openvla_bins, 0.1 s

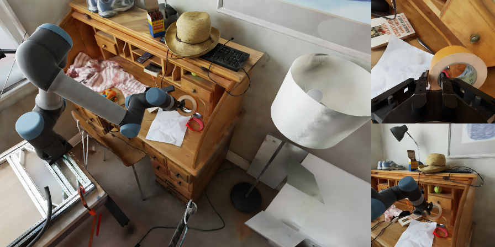R -41 -86 1159, 32 11 94, 92 -26 -28, 22. Camera 1024, 0 -61 -79

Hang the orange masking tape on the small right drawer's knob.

127 121 130 153 134 141 0
